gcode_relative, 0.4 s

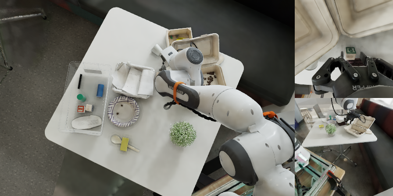R 681 -25 31, 18 26 -95, -79 61 2, 56. Camera 419 194 1244, 16 -9 -98, -48 -88 0

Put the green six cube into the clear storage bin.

G91 G1 X0.1 Y1.1 Z-2.8 A0.0 B0.0 C0.0 S57.2
